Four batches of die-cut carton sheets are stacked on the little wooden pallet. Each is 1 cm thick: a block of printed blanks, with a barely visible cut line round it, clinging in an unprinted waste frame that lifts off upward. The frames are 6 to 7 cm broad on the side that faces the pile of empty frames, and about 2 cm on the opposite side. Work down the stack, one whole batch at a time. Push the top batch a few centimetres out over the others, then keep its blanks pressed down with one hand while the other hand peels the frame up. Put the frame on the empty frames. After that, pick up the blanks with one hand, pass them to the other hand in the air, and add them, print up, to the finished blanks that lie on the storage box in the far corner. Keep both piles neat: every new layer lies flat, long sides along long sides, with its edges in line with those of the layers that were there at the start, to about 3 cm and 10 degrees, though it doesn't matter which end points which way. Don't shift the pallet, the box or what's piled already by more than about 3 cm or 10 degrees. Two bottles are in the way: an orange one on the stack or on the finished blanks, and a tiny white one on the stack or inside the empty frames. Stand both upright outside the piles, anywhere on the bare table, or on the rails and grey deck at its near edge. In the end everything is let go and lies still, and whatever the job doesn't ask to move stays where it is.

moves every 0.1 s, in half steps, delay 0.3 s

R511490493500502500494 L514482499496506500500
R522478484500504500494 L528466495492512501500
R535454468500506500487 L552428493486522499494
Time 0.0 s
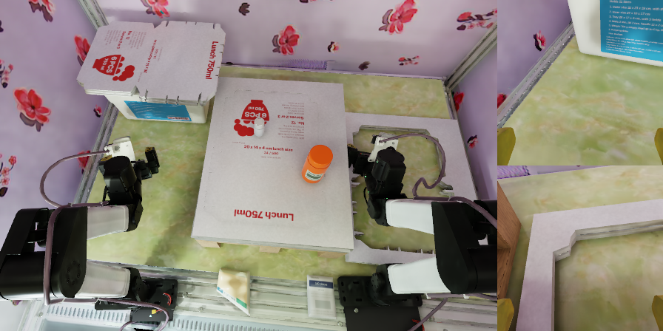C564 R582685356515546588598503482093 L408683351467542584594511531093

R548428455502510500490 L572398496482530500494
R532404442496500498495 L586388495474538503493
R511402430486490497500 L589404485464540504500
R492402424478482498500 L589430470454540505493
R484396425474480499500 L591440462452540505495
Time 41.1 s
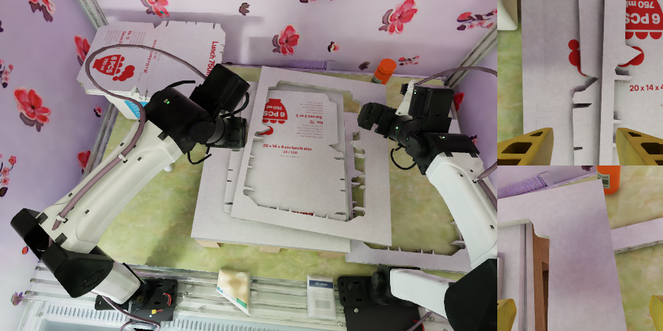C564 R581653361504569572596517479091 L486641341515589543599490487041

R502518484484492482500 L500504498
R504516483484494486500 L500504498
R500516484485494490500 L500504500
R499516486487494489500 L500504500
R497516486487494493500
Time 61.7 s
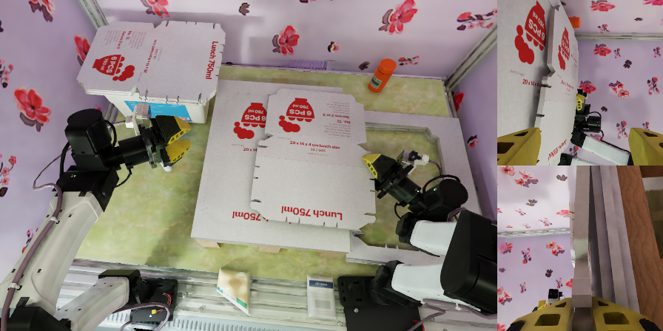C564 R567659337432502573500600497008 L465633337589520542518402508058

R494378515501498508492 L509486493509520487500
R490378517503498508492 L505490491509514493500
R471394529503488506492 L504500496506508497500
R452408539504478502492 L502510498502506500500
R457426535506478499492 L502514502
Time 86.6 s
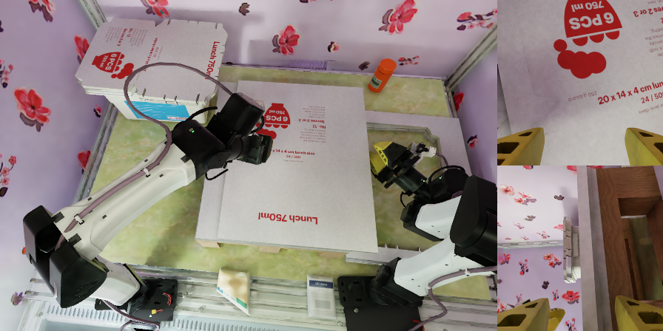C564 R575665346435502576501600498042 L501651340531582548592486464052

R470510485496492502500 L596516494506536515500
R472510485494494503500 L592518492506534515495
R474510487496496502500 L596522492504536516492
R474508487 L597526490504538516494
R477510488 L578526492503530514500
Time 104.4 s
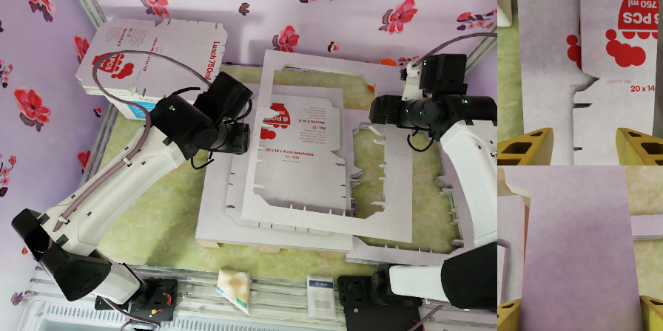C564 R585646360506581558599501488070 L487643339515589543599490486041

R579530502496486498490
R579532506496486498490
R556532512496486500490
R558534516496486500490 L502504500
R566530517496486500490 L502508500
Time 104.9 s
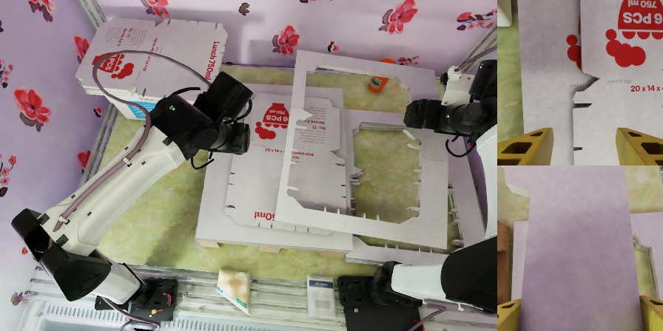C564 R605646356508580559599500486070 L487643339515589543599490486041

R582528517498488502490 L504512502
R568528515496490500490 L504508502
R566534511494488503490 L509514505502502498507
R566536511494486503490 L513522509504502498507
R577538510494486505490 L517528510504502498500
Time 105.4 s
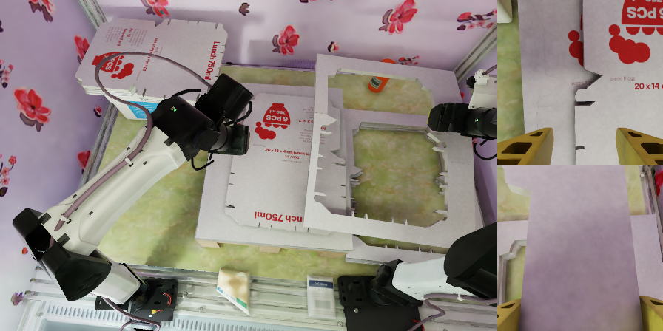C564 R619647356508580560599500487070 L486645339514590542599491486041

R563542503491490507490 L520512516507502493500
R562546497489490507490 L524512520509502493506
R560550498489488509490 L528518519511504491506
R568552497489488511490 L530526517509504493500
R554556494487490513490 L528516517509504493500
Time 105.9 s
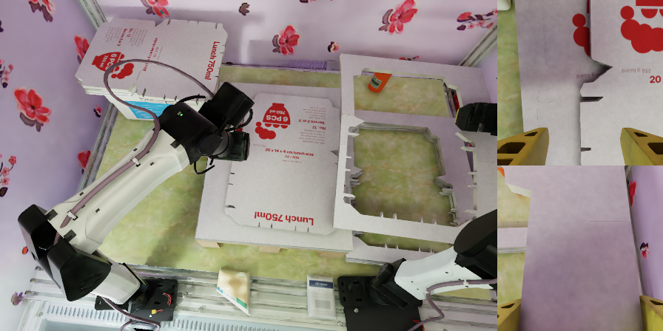C564 R635646356510578562599497488070 L486651338512591539599493486048

R537584486485492512490 L532512519511504491505
R518608482485490512490 L534522520511504491506
R508616483487490513490 L532526517509504493500
R504636483487492511490 L530518517509504493500
R504640483489494509490 L530510519509504493500
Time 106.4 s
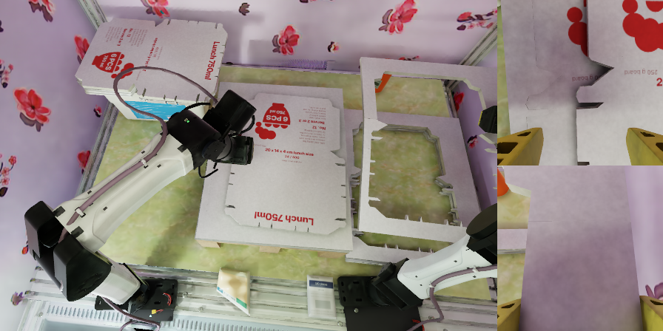C564 R648647356511577562599495489070 L487657338512591539599493486056

R501634486491494507490 L526510519509504493500
R499630486492494503490 L524506516508504495500
R501626486494496501490 L524506514508504495500
R503610486494496501490 L522500514508504495500
R503598486496496502490 L522502514506504495500
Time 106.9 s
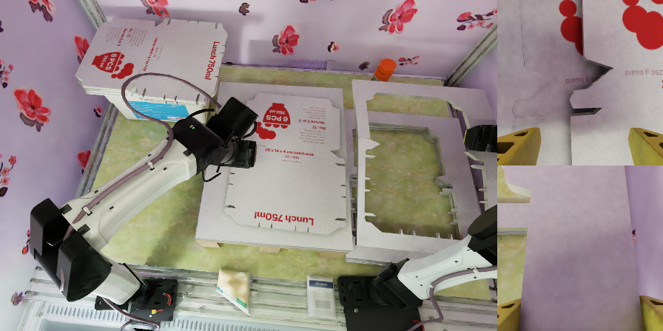C564 R648664352508580560600496492070 L488661338514591540598492485058

R505590487498498502490 L520500514506502495500
R503598488500498504490 L520500514506502495500
R496604484503496508490 L517502512506502497500
R493604487503494508490 L513502509
R493604491507494507490 L507502505
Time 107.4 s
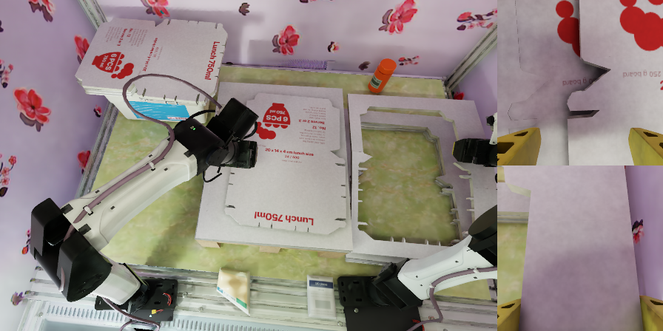C564 R648675351511578562599493492070 L489661339515590541598491484058

R493588495503494506523 L500500504
R494570497501494506523
R496554498498494504521
R495562488490496505500
R492570479485498508500
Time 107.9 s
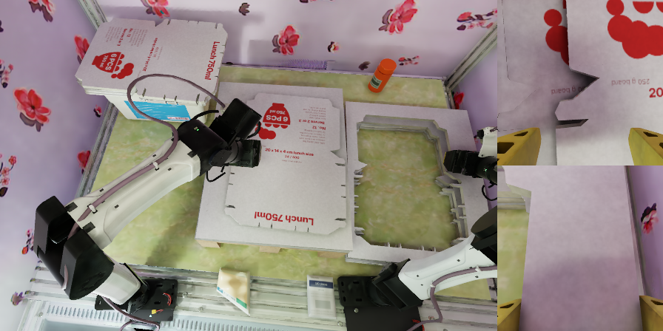C564 R648683350510574566599494492081 L491661340517589542598490483058

R492574477483500510500
R491574475483500510500
R490566477485500508500
R492518483494500497500
R499472492505500487500
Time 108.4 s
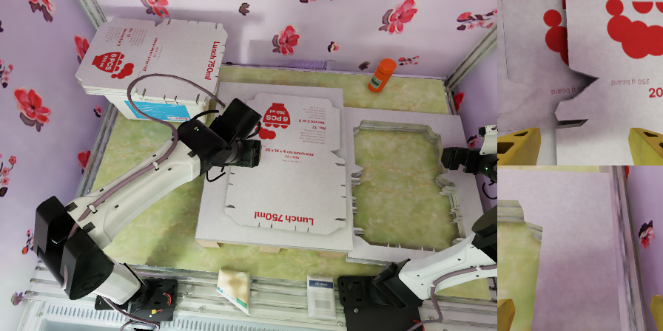C564 R648684352509572569600494493091 L491661340517589542598490483058

R506442499510500481500
R510436503512500481500
R515424506514502478500
R515428504514502478500
R510434503512502481500
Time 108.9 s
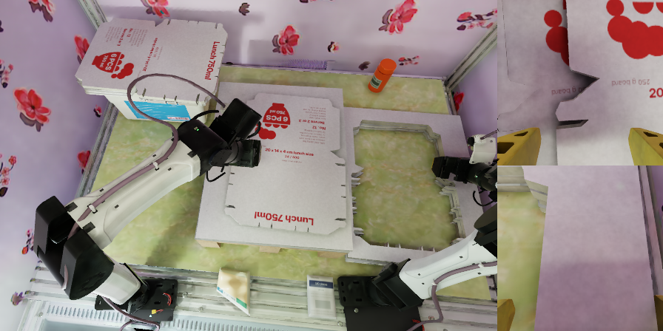C564 R645690348506575566600497494091 L491661340516589542598490483058

R510438503512502483500
R510440503510502483500
R510442501510502485500
R510442501510502485500
R510442501510502485500
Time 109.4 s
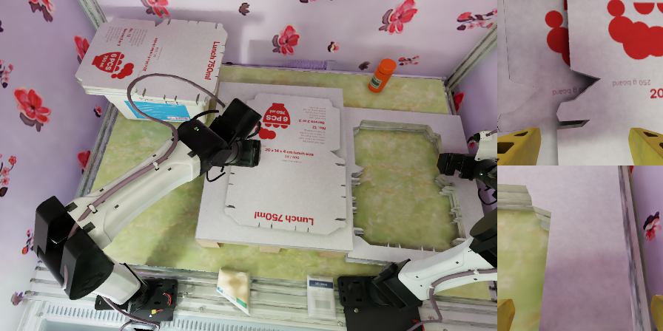C564 R646684349510570570599491494091 L491661340516589543598490483058

R508448501508502485500
R506454501509502487500
R506458501507502487500
R506462501507502489500
R506460503507502489500
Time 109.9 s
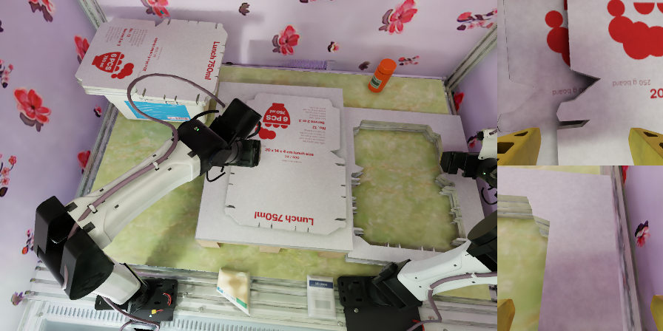C564 R647680349512568572599489494091 L491661340516589543598490483058

R506460503507502489500
R506464503505502489500
R506478501503502494500
R504494500
hold
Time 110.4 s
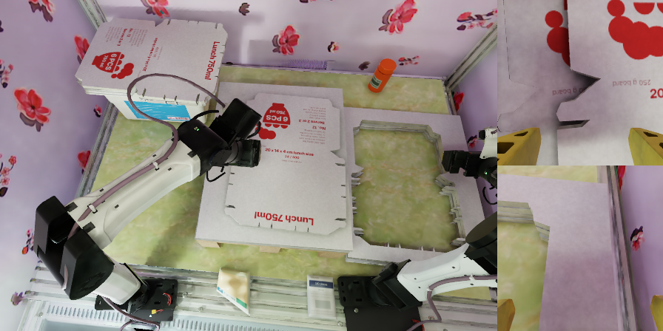C564 R647677349515566574599486493091 L491661340516589543598490483058

hold
hold
hold
R474486505505502508491 L500508500
R450468507512506515491 L500514500
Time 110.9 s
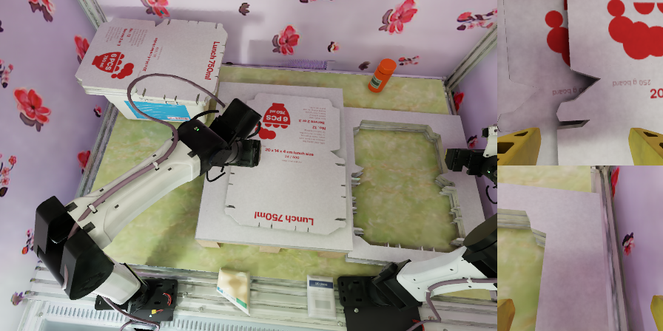C564 R648675349517565574598483492091 L491661340516589543598490483058

R430450507516508520494 L500520500
R441452512516508516500 L500522500
R439452511518508522491 L502526502
R432462505517510530491 L505526506
R424468502518510534495 L507524507
R426468502524510540500 L519516506
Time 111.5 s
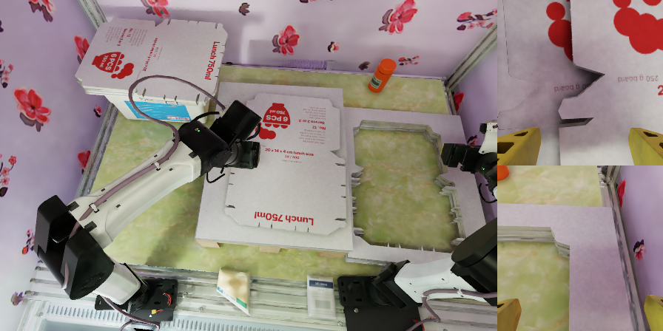C564 R640668350516561578599489489081 L491663339515590541598491483058

R432474499527510545500 L531506505
R435484493530508551493 L545498503503500490500
R431486493532504555493 L558494500500500484500
R427482496532502555493 L572492496500500480500
R427476496532500555500 L580490494500500480500
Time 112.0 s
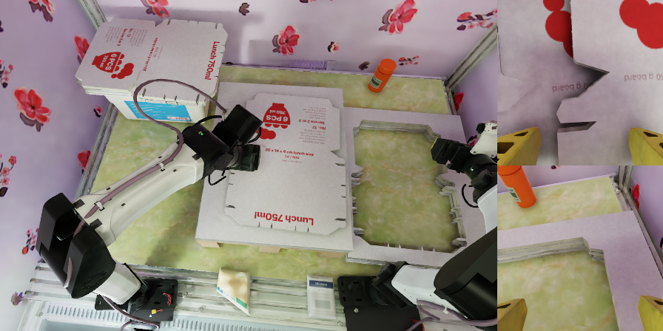C564 R628664348512555583597510480073 L491666339514590541598492483058

R427472496532498555494 L590490493500500482500
R425474494532496557500 L601490487498502482500
R423476492528492559494 L603492483498504482500
R423476492526490560500 L599490482496502482500
R423472490524488558494 L575490484496502484500
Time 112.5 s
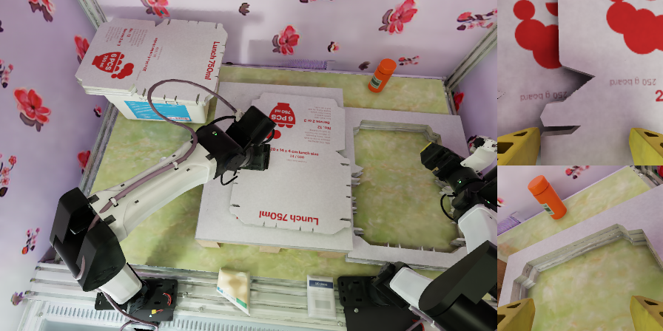C564 R617664344502544590588542477062 L498666340514589543598492484059

R420474488522486558500 L557492486496502484500
R422474488520484556494 L511490491497502488500
R424476488518482554500 L477490494497502492500
R441476492515484543500 L471492495497502494500
R438478488511482543500 L477492490497504494500
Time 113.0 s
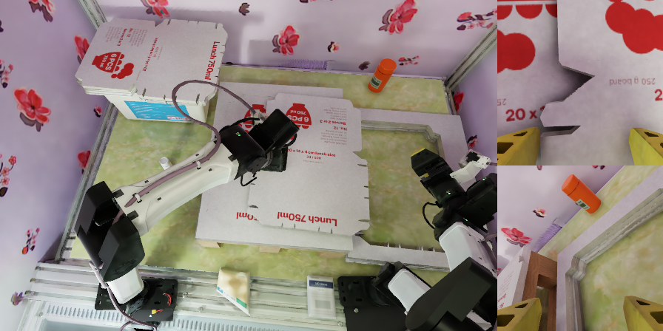C564 R605663340488531594568572485053 L508666339516589543598491484059

R434478485511482547500 L483490492497502494500
R430484481508478553492 L489490493
R434488483506476554492 L489490493
R453484489504480540500 L489490493
R459494492502478538500 L489490493
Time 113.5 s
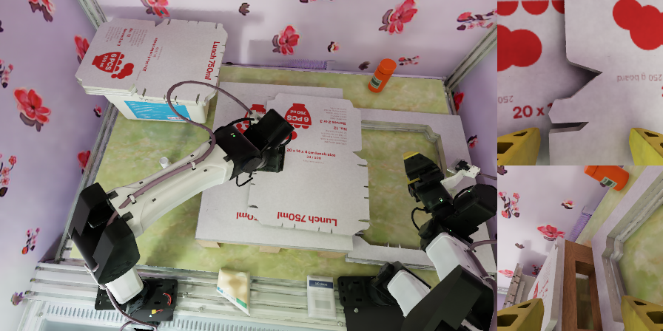C564 R595663337476520595544589492049 L506666339517589543598489483059

R463504492500478536500 L491490493
R465512492498478536500 L498490496
R471510493499480530500 L502490498
R477502494501480526500 L502490500
R481504496501480524500 L502492500
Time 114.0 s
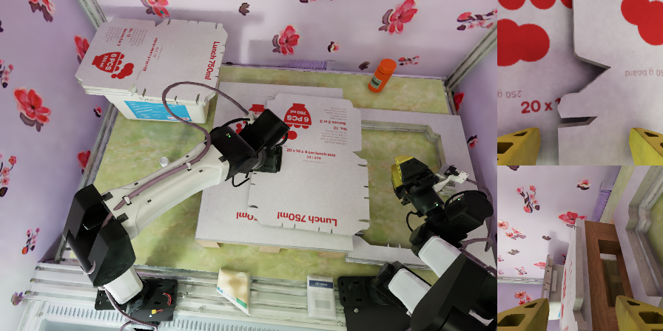C564 R589664335464512593520598495043 L504666338518589541598488483059

R483508494500480522500 L500494502
R485508494500482520500
R489500493501488512500
R491494493503490506500
R491494493502492502500
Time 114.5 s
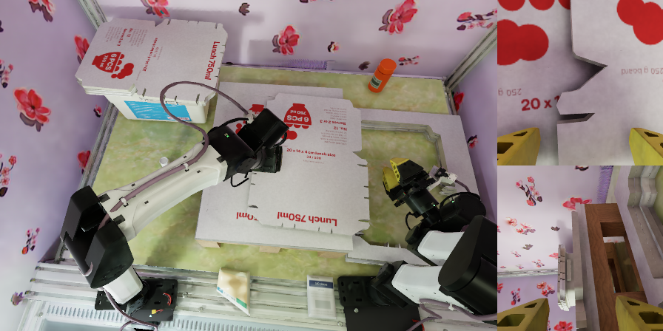C564 R586667336455507589504600494043 L505665338520589541598487483059

R493500493500494502500
R493502495498494502500
R493502495
R496502496
R498502498
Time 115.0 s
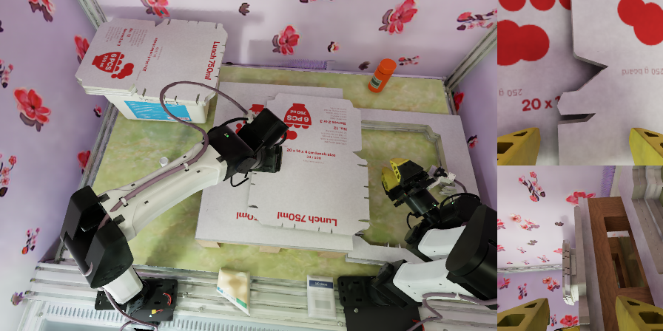C564 R585666335452505588501600495043 L504665338519589541598487483059

R500504498
R500504500
hold
hold
hold
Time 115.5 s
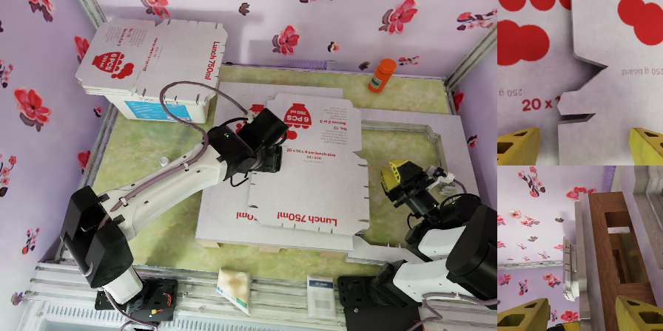C564 R584666335450505587501600495043 L504665338519589541598487483059

hold
hold
hold
hold
hold
R486500501500496502500 L490470501509498493500
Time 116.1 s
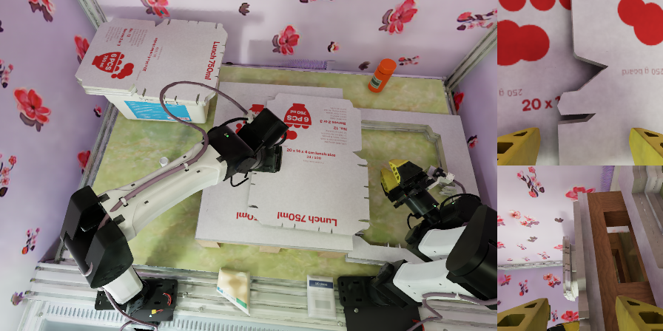C564 R584667335450505586500600495043 L504665338519589541598487483059

R472500501502490502500 L480442502516498484500
R464500500502486502500 L472422505522496478500
R452496499504480500500 L465422508513492466500
R443492496506476497500 L463436508502488460500
R437492495506472497500 L456458501489488455500
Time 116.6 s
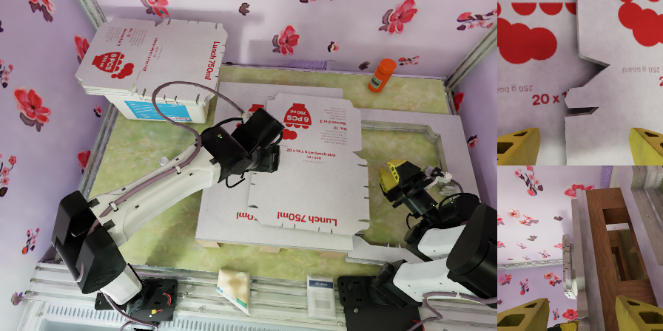C564 R583667335448505585499600493043 L502661337522587544597484483059

R435492495508468499500 L455470495483488450500
R445494498508478499500 L457468489480490444500
R454492501508486497500 L459462488482492440500
R466484504510494495500 L461456488485494437500
R476486505510500495500 L461454488487496437500
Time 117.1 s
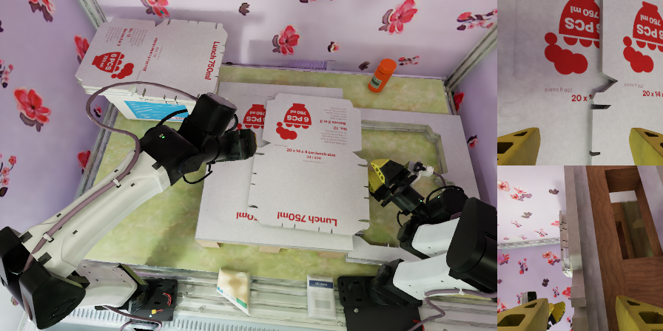C564 R571668334435505576498600492043 L488648339536580548592463492059

R488486505510504497460 L461452488489498437500
R496486504508506497460 L461448488491502435500
R500488502508506497479 L485462490495506450500
R502500502498506502492 L485460490499508450500
R502500502498506502492 L477454488500510446500
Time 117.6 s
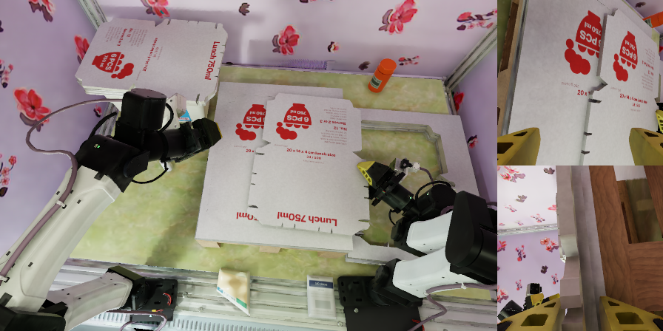C564 R565667334429504571500600495015 L472640338556568548575434505059

R500500502498506502492 L481464492501508456500
R502500502498506502492 L493460495505510453500
R502500502498506502492 L512462495506514447500
R502490502 L515468494506518441500
R504482504 L516466500506520439500
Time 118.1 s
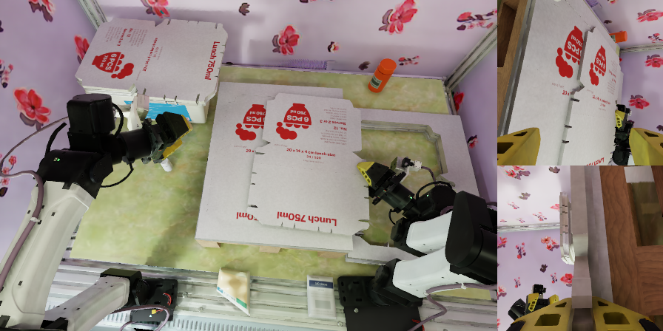C564 R565667334430503571501600497008 L462633337570551550554416508059

R504456504 L528460501506530439500
R504434504500502504492 L534456500508536441500
R505410506505502506492 L534460502505538449500
R505396510505498506492 L530472501502540460500
R505388512507496505492 L526474499501538468500
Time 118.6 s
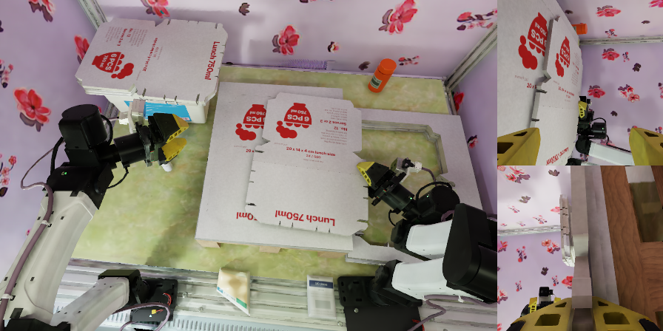C564 R564665334432504573500600495008 L463631337586525545525403505059

R503372514512494503492 L519482494502530478500
R499366510514492503492 L513492491501520488500
R497362508514492503492 L509500489499514494500
R482364518516486500492 L507506493498510496500
R465364528518478498492 L506512497496508496500
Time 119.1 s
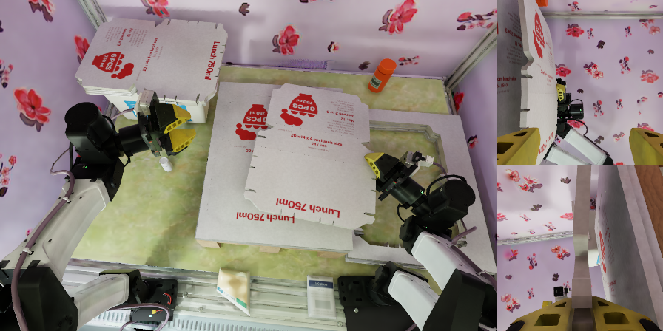C564 R565653334434504575495600491009 L467626338595504530504400501059

R466388524518480496492 L506514499494506497500
R457404533520474496492 L504516502494504499500
R450420543517470494492 L504514502494502499500
R454426539519472494492 L502508500
R448414542525472491492 L502504500
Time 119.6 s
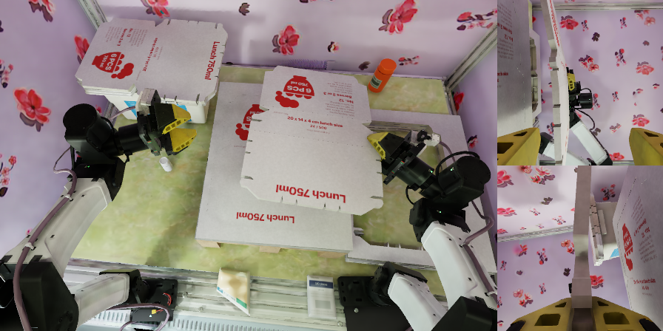C564 R562639339430503571493599490008 L468625337597502526502400500059

R448406542533470490492
R452406541535472490492
R454410537535470492492
R459412528536472494492
R461412526536472494492
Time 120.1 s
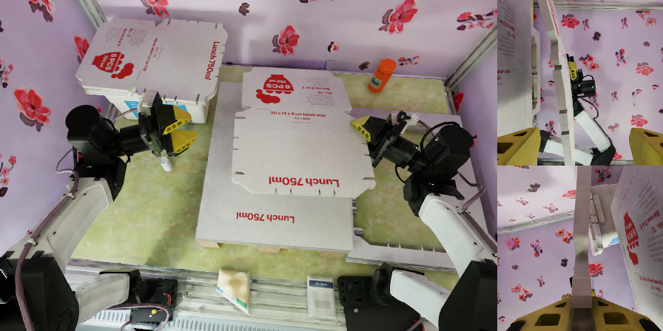C564 R552639348420507560494598482008 L468626337597502525501400502059

R466414518536474494492
R469412509536476494492
R470414505534476496492
R472416505534476496492
R474418503534476498492
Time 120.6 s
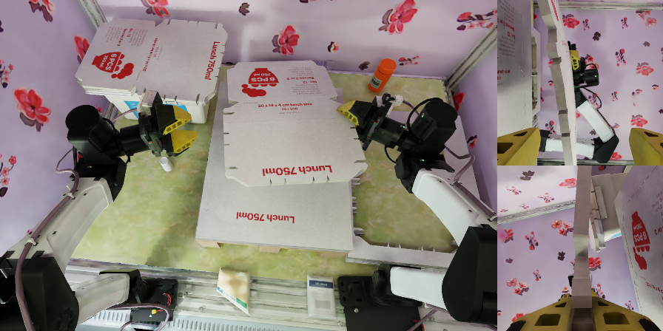C564 R546637356416507553497598482008 L468626337597502525501400502059

R476418501534476498492
R476416499534476498492
R474414499536474498492
R477414494536476498492
R481416490536476498492
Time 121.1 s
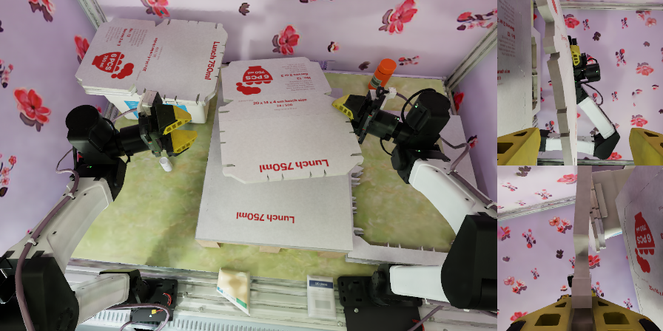C564 R543637359414508551499598481008 L468626337597502525501400502059

R484418486534478500492
R486418485534478500492
R486418485534478500492
R486418483534478500492
R486422483532480501492
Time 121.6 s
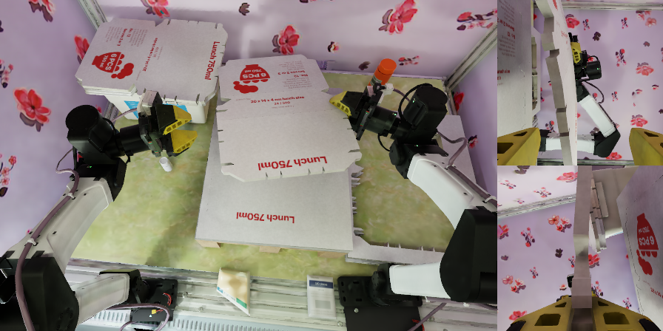C564 R542636361413509549499598482008 L468626337597502525501400502059

R488436483528482499492
R492456485522488500492
R495474488516492500492
R499488494508498499492
R502494500
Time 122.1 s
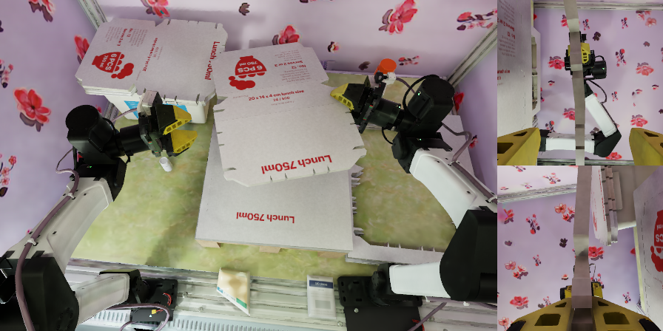C564 R540628360410504543500600491008 L468626337597502525501400502059

R505500506
R505500508498506500492
R505502508498506500492
R505502506498506500492
R503502506
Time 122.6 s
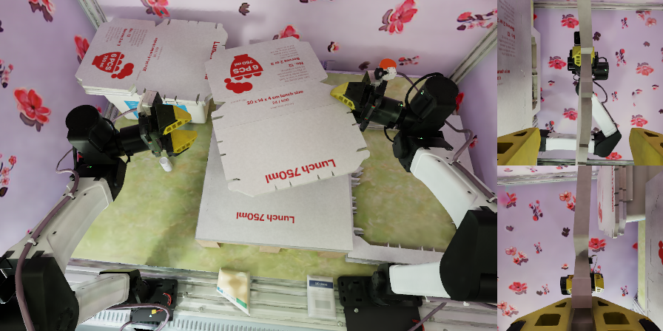C564 R539626358408501539500600497008 L468626337597502525501400502059

R503500506
R502502504
hold
hold
hold
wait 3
